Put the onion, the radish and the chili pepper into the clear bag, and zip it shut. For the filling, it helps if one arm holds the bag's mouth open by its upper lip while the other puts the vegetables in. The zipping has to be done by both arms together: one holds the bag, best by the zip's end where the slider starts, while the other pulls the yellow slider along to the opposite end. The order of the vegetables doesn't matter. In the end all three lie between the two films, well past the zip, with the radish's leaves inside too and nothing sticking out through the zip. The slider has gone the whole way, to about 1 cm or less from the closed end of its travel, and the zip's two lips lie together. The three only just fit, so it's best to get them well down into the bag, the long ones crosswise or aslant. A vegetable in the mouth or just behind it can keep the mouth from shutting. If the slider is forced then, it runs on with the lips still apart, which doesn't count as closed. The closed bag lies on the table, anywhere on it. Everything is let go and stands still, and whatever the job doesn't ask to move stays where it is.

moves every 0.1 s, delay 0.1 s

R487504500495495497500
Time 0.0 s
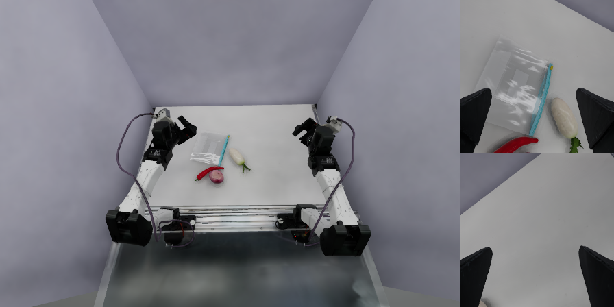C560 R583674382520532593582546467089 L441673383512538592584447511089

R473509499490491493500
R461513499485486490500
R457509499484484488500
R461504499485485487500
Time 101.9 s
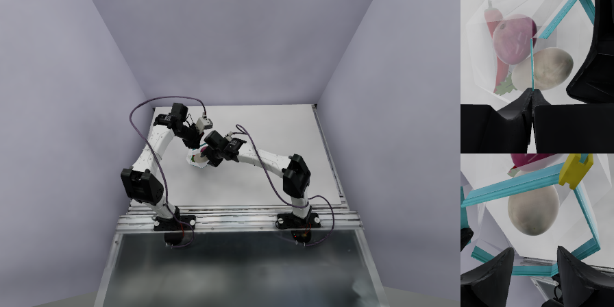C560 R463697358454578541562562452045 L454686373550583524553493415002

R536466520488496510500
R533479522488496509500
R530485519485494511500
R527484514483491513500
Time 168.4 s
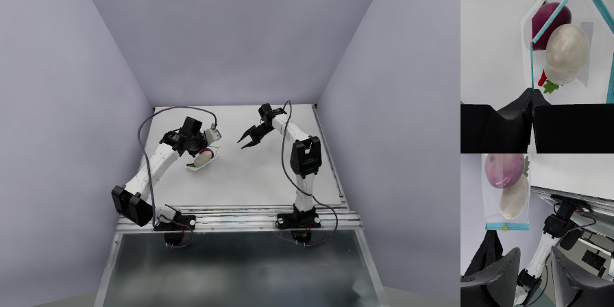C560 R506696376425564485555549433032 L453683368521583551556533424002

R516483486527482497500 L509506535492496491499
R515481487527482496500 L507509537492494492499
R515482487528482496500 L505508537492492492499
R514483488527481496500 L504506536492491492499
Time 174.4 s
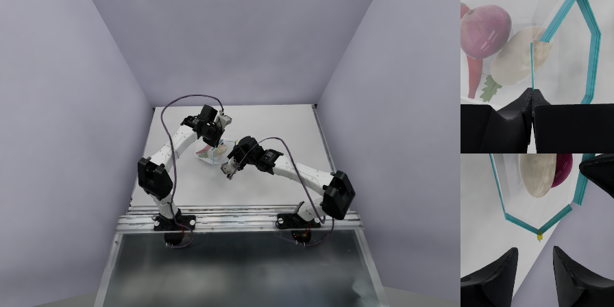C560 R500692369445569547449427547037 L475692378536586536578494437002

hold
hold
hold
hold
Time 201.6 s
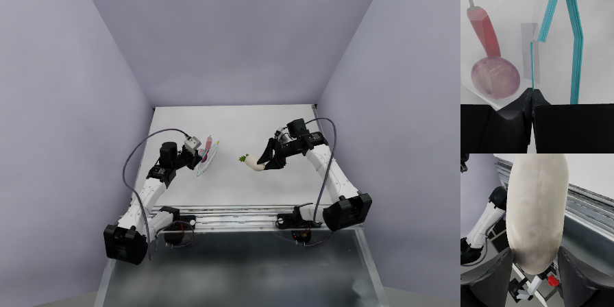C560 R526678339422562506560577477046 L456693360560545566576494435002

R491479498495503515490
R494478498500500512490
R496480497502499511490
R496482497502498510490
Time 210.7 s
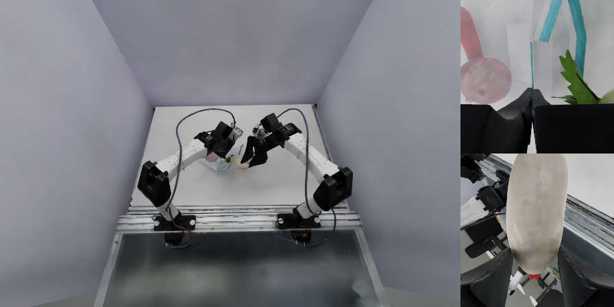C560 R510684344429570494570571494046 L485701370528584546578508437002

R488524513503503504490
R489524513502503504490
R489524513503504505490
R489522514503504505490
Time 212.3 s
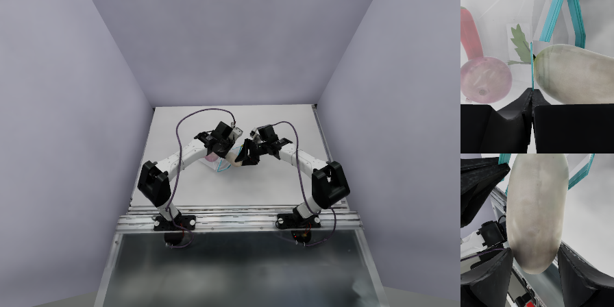C560 R503701355420559510559581497046 L485701371528584546578509438002

R496515511500503505490 L501501498
R496512509500502504490 L501501498
R496509506499501503490 L501501498
R496507505
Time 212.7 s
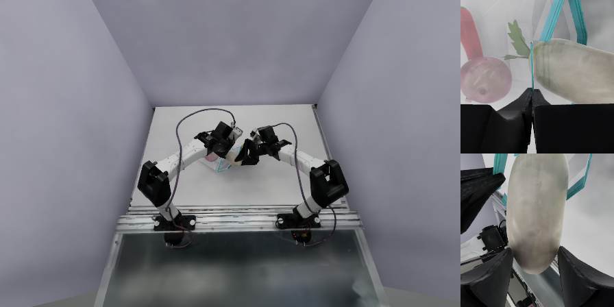C560 R503704357419558512558582496046 L485700371528584546578509438002

R497507505
R497506505
R497506504
R497505504
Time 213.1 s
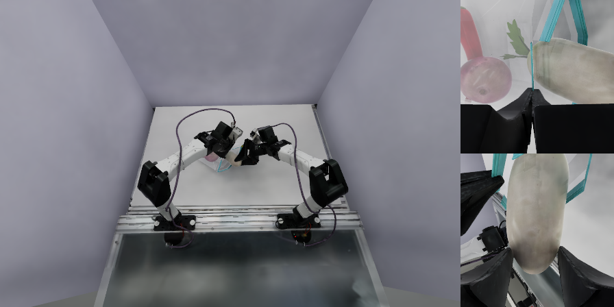C560 R502704357419557512557582496046 L485700371528584546578508438002

R498503502
hold
hold
hold
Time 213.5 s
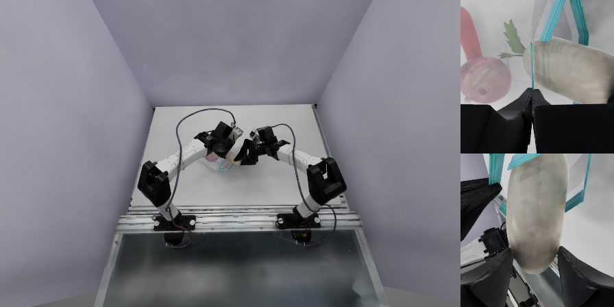C560 R502705358418556512556583495046 L485700370528584546578508438002

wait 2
R500501506
R499503512500498501490
R499505518
R499504521500497501490
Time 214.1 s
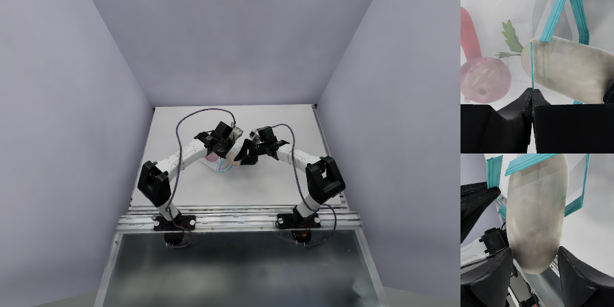C560 R502707359418556511555583494046 L486701370529584546578507437002

R499501522501496501490
R499500520501496501490
R499499514501496500490
R500499510503502499490
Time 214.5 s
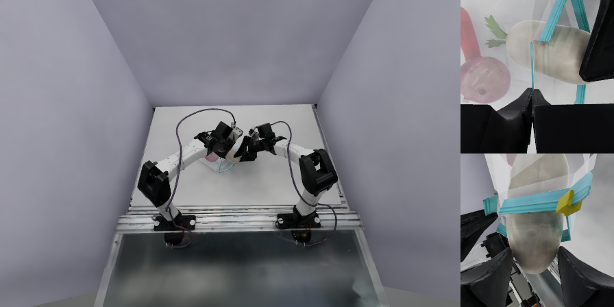C560 R501709366416554509554584493046 L486701370529584546578507437002

R501499507505507499490
R501499505506511498490
R503498505506515497490
R502494503506517496490
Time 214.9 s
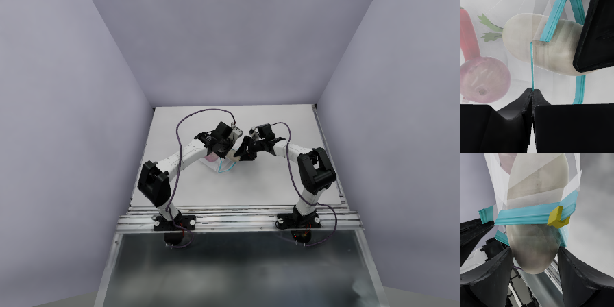C560 R501712368416553513553585493046 L485701370528584546578508437002

R500492502507518496490
R498494501507519496490
R498497502507520496490
R498498504507521497490
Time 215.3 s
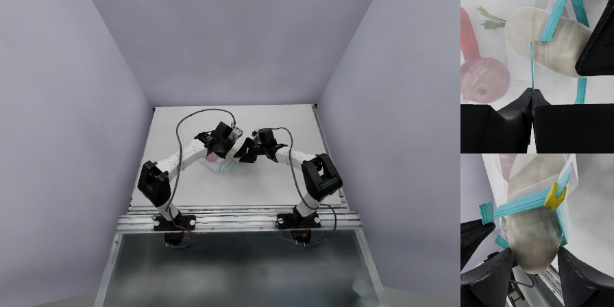C560 R501711366420554526553584490046 L485701370528584546578508437002

R498498506507521497490
R500497508506517497490
R501495509505513497490
R504494509504509498490
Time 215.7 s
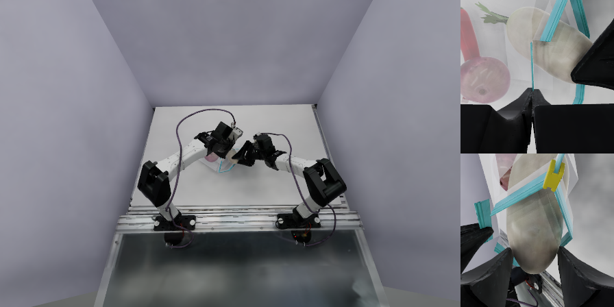C560 R499712366424553538552584486046 L485701370528584546578508437002

R504496506503507497490
R504496503502505497490
R504496503503505497490
R504496503502504498490
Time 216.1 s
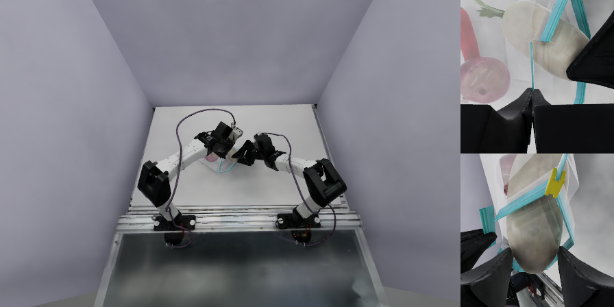C560 R499712367426553541552584485046 L485701370528584546578508437002

R504497503502504498490
R502497503501503499490
R501498503 L498500499
R501498503 L498500499
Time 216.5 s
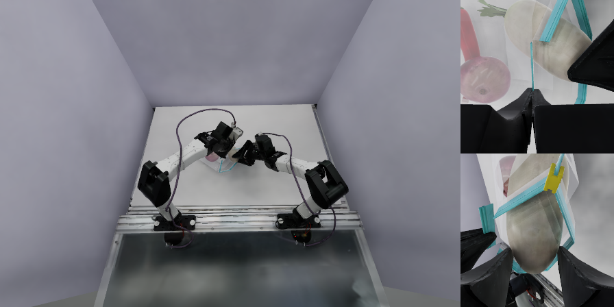C560 R500711367428554544553583485046 L486701371529584546578508437002

R501499503 L498500498
R501499502 L498500498
R501499502 L498500498
R501499502 L498500498
R500499502 L498500499
R500499502 L498500498
L498500499
R500499502 L498500499
L498500499
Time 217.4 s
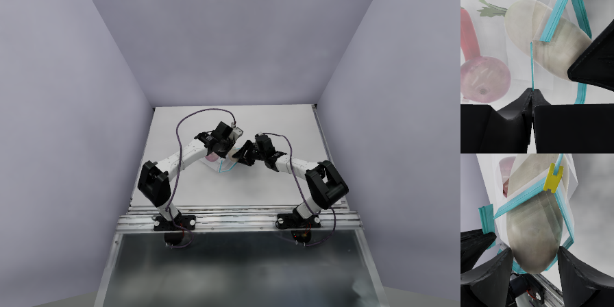C560 R500711367428554544553583484046 L486701370529584546578508437002

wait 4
R496501502502503500490
R492504502503506500490
R489507504505510500490
R488509505505512500490
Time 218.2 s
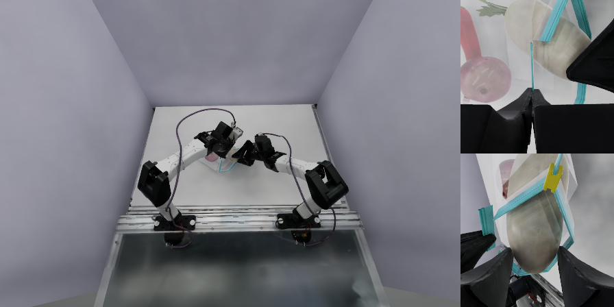C560 R499712367430554546553583484046 L485700370528584546578508438002

R488510507505513500490
R489511508505513500490 L503500501
R489512508505512500490 L503499502
R489514508505512500490 L503499502
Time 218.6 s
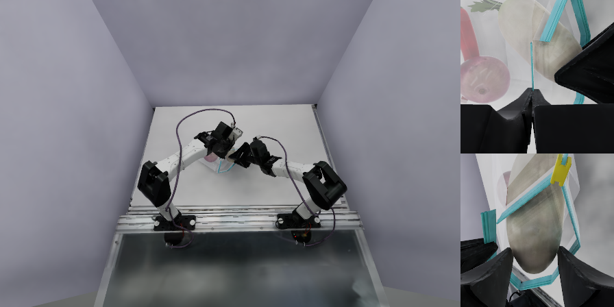C560 R495713367435552556552584483046 L485701370527585545578509438002

R493513507504509500490 L503499502
R494513506504508500490 L504499501
R496514505503507499490 L504500501
R496514505503507499490 L503500501
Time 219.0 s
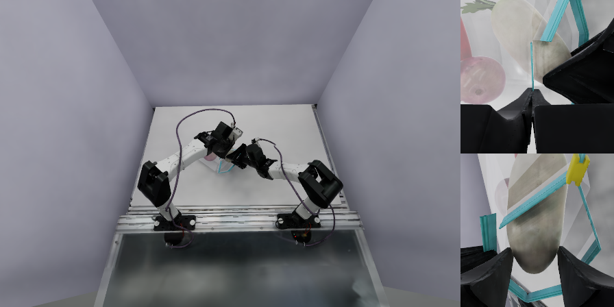C560 R492714368439549563550585483046 L485701370527585546578509438002

R496516505503507498490 L502500501
R496517504503508498490 L502500501
R497517503503507498490
R499516503502506498490
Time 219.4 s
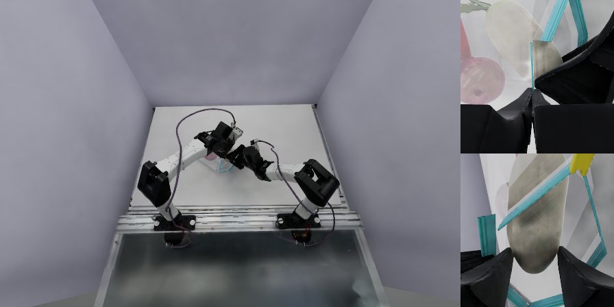C560 R490715369443546568550585484046 L485700370528584546578508438002

R501514503501504498490
R502513502500503498490
R502513501
R502513501 L499502498
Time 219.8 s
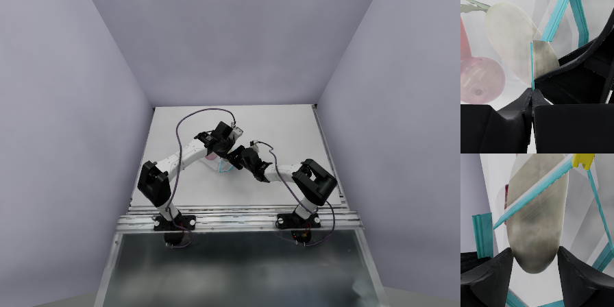C560 R489715370444545570549586484046 L486700371528584547578508438002

R502513501 L499502498
R502512500 L499502498
R503510499 L498502499
R503508499 L498501499
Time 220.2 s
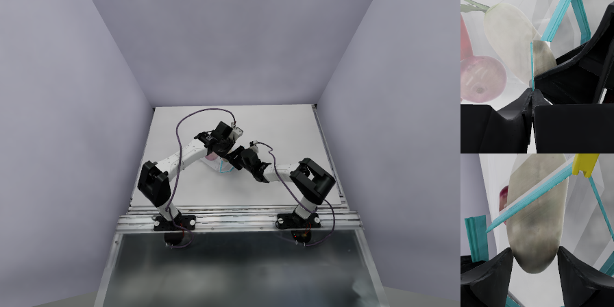C560 R489717370445545571549586484046 L486700371529584546578508437002

R503506500 L498501499
R503505500 L498501499
R503504500 L498501499
R502503500 L498501499
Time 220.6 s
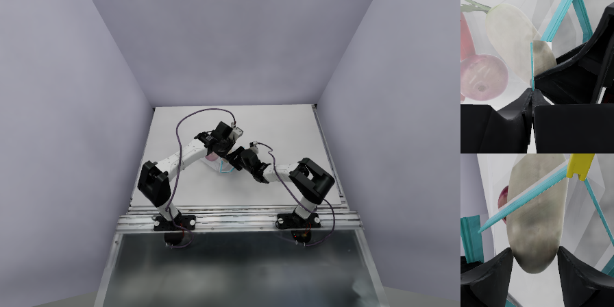C560 R489718370445545571549585484046 L486700370529584546578508437002

R502503500 L498501499
R502503500 L498501499
R502503500 L498501499
R501503499
R501502499
R501502499
R501502500
R501502499
R501502499
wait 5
R499503501500502499490
R497505503501503499490
R495507505501505498490
R495508508501506498490
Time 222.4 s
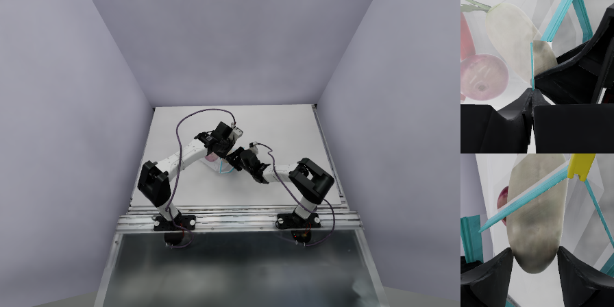C560 R488718369446545571550585484046 L485701370528584545577508437002

R494508509501507498490 L501499501
R495508511501507498490 L502498502
R498507511500507499490 L503498501
R499508512500508499490 L503498501
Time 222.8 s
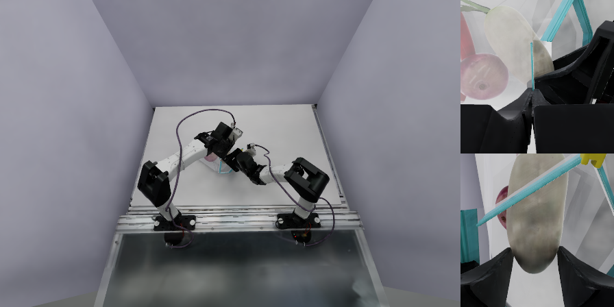C560 R485720370448544574551585485046 L484701370527585546578509438002

R500509512500508498490 L504498500
R501509513500508498490 L504498500
R503508512499507498490 L504498500
R506507511499507498490 L504498500
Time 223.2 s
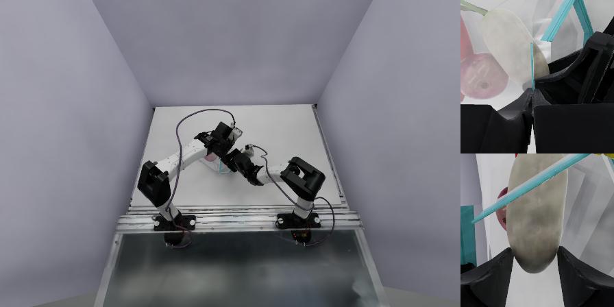C560 R483720370450542575550585486046 L484701370526585546578510438002

R506507510498506498490 L504498499
R506507510498506498490 L504498499
R507507510498506498490 L504498499
R507507510498505498490 L504498499
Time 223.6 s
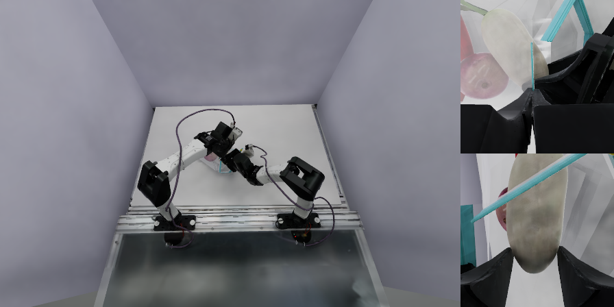C560 R483720370450542576550585485046 L484701371526584547578510438002

R507507509498505498490 L505499498
R507507509498505498490 L505498498
R507507509498505498490 L504499498
R507507509498505498490 L504499498
R507507508498505498490 L504498498
R507507509499505498490 L504499498
R507507509499505498490 L504499498
R507507507499505498507 L504499498
R506507506498505497500 L504499498
R505507505498505497514 L504499498
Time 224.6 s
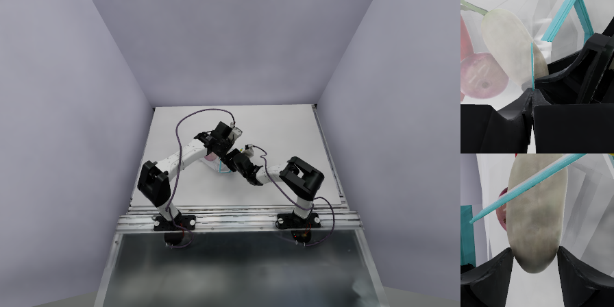C560 R483720371451542576550585485046 L484701371526584547578510438002

R505507504499505497500 L504499498
R502505502499503498507 L503499499
R494500496 L498500503
R493494489499495502500 L496500505
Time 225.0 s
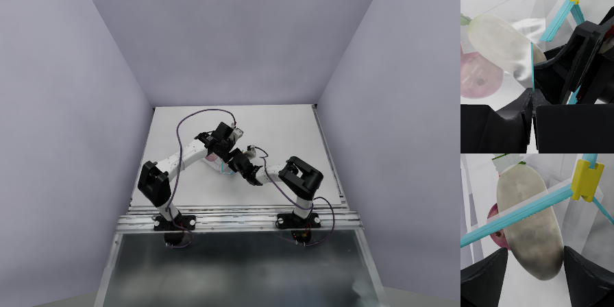C560 R487723373460544580552583480056 L486701369529585545578506437003

R494491484499494502500 L495500506
R497488480499494503500 L495500507502500502498
R499485476499493503500 L495500507502500503498
R497486476499492502500 L494500507503499503498
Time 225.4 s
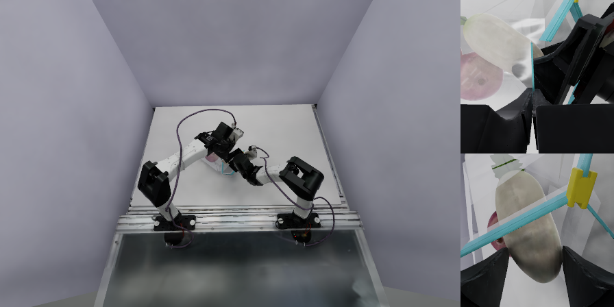C560 R489722373462544582551583479055 L487701368531585543577504436003

R495488475498491502500 L494500507503499503498
R493489475498491502500 L494501508504499503498
R492488475498491503500 L495501507504499503498
R491489477499490503500 L495501507503499503498
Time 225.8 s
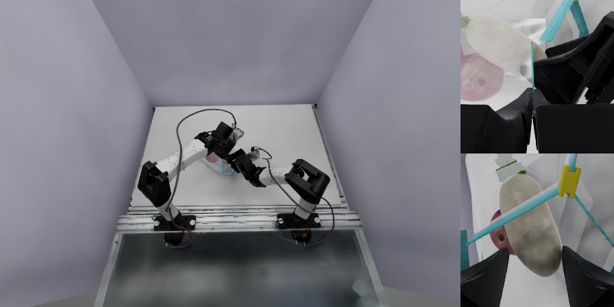C560 R492721371464545582552582478055 L487701368531585542577504436002

R491487476499490504500 L496501506503499503499
R493486474498490504500 L497501505
R492487475498491504500 L498501504
R489488478499491504500 L500501503
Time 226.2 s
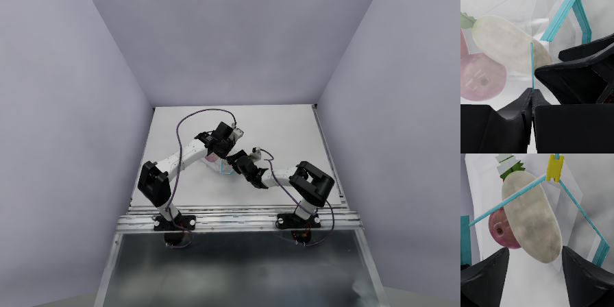C560 R493719368464545582553582478055 L486700369529585544577507437002

R487491482499491504500 L501501502
R487492483499491504500 L502501501
R487492483498490504500 L502501501
R487492483498490504500 L502501501
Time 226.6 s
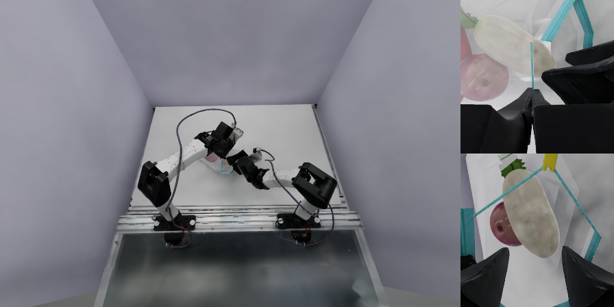C560 R494718367464545582553582478055 L485700369528585545577508437002

R487493485498491504500 L502501501
R487494488499492504500 L502501500
R490496492499494504500
R493497496499496503500
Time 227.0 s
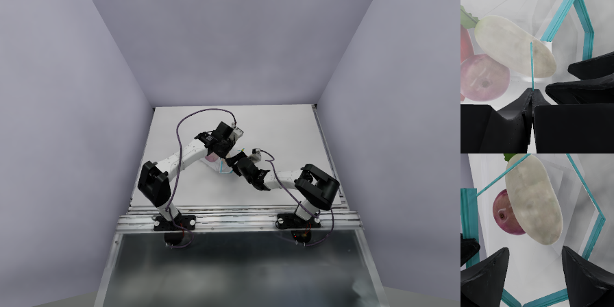C560 R492717364459545579553583480055 L486700370528584546577508437002

R496496499500498502500
R497495501
R498495502
R499495503
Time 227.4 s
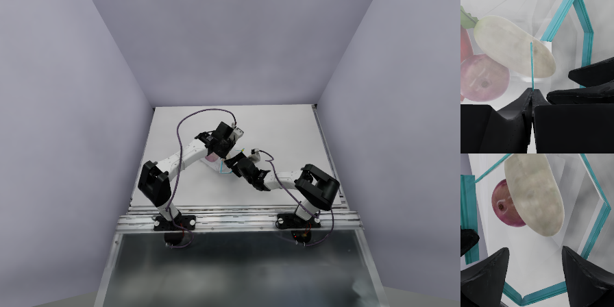C560 R491718363456546577552583480055 L486701370528585545577508437002

R499495503
R499496503
R499496503
R499496503
R499497503
R500497502
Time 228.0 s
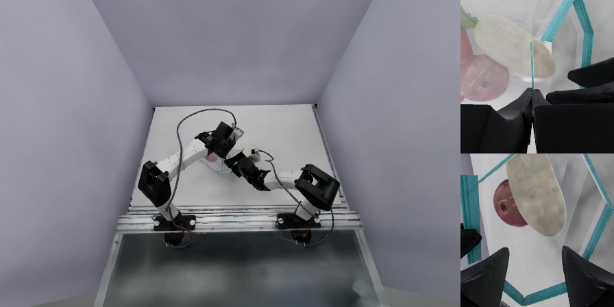C560 R491717363456545578552583481055 L486701370528585545577508437002

R500497502
R500498502
R500498502
R500497502
R500498502
R500498502
R500498502
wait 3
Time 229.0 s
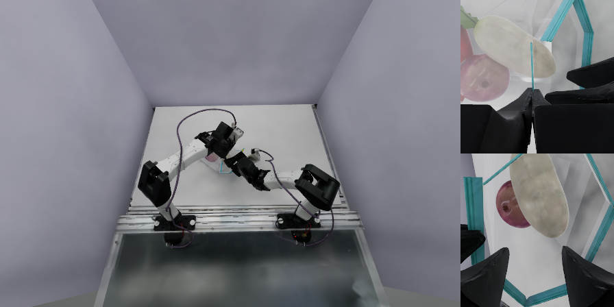C560 R490716363456545578552584481055 L486701370528585545577508437002

hold
R507492490
R514484480
R523477473497499501494
R530483468493497500494
R538497471484495499493 L492493505502501498499
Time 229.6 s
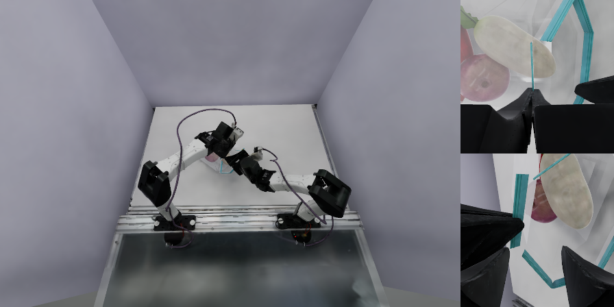C560 R492703361453537580545588485052 L486701370528585545577508437002

R540508474476491499500 L485487510503502496499
R532522480476492497500 L485486509504502496499
R528522479473489499500 L481480512506503495499
R521517476471486501500 L481473511508505494499
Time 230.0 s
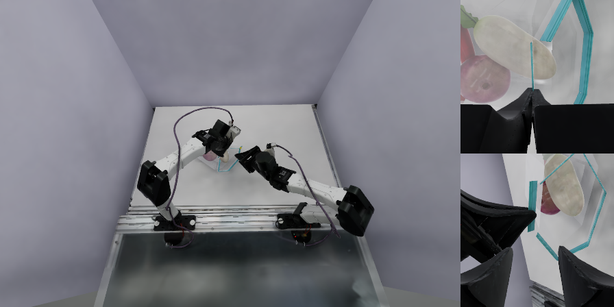C560 R504695358450542576540589477047 L482700372528584546578508438002

R522506479469484505495 L478470511509506492499
R522494484470485509495 L475468512510506492499
R515495482469483511494 L479472509511508491499
R511501480467481511500 L484476505511510491499
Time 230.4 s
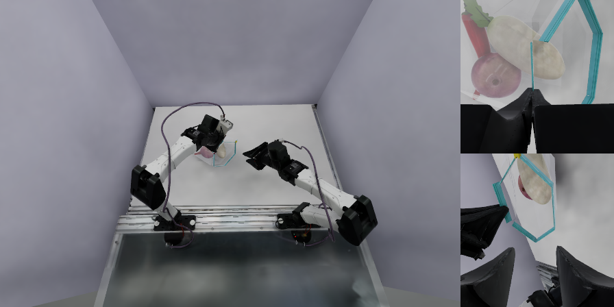C560 R513691359443553563536585462043 L475693377533580551579507439002

R507505483467480511495 L487479502511511490499
R504508486466479511500 L488478502512512489499
R501510490467480512500 L489476503513512488499
R499508492468480514500 L490475503514512488499
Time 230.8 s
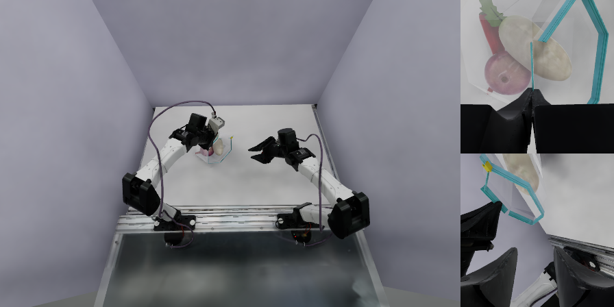C560 R518688361432559544532577445038 L468689378541573554576505435002

R497507496469481515500 L492474502514512488499
R496507500469482516500 L493475500515512488499
R493507505469483517500 L498478497512513491499
R491508507468483517500 L503481494510514494499
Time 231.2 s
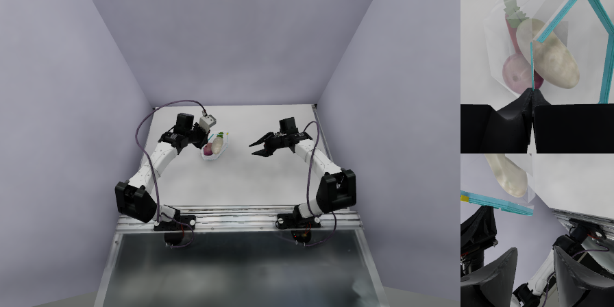C560 R519689367423560521532565431038 L463684379550564558573504432002

R489510510468484518500 L510484491507515498499
R489510512468485518500 L512487488505516501499
R492506502474489515500 L512487485504515502499
R496501492480493512500 L512487484502515503499
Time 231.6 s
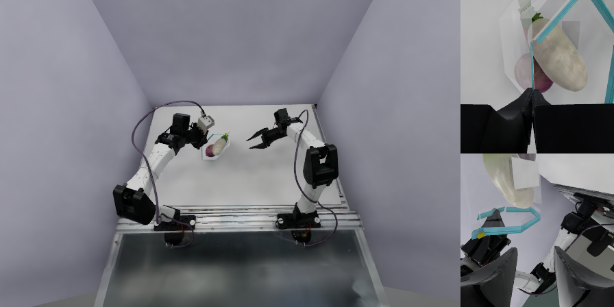C560 R516693376416554499535553422038 L463682378556562555567506426002

R499495483485496509500 L514491482501515504499
R499493485489497508500 L515493481500516504499
R499494488490498508500 L515498481499516505499
R499494490491498507500 L513501482498515505499
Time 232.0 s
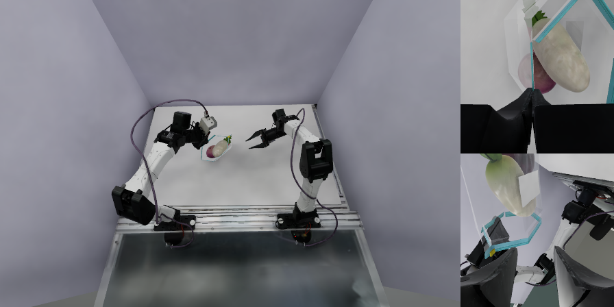C560 R515693375414551492536548420038 L466679375558564550559509420002

R499496491492499506500 L513506484496513509499
R499498494493499505500 L512509486495511513499
R499500496495499504500 L511511489494508515499
R500503498496500502500 L506514491495506516499
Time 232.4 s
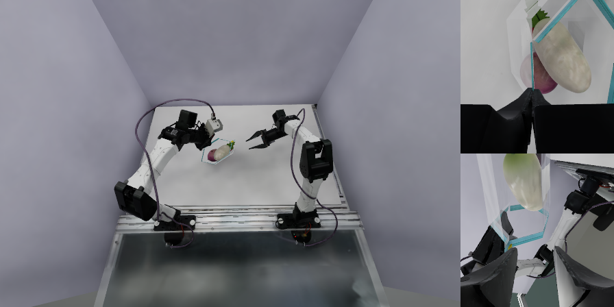C560 R515691373412546489534546418038 L470679372558570542550510414002

R500504500 L500514491495504515499
R500503500 L498512492496503514499
R500502500 L499510493497503514499
R500503500 L500510494497503513499
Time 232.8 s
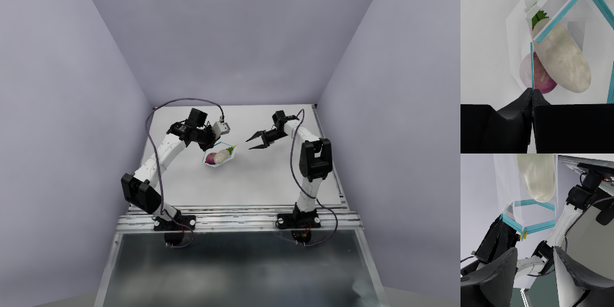C560 R515691373411544488534545417038 L472683371549580536546511412002

R500503500 L500509494497503511499
R500503500 L498507495498503508499
R500503499 L497504495499503506499
R500502499 L497502495499503504499
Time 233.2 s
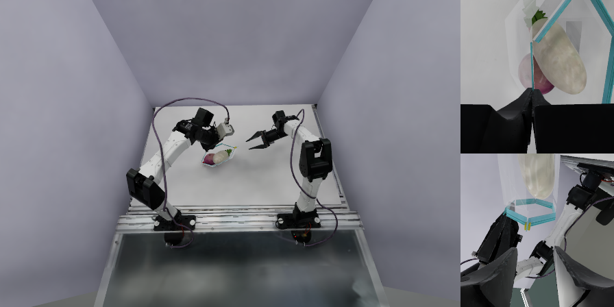C560 R515691373411544487534544417038 L473685371542584534545513412002

L499501495499503503499
L500501495500503502499
L500501496500503501499
L500501497
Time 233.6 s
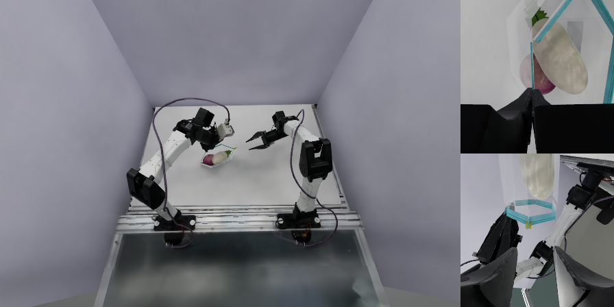C560 R515692373411544487534544417038 L473685371541585533543514411002

L499501498
L499501498
L500501498
L500501498
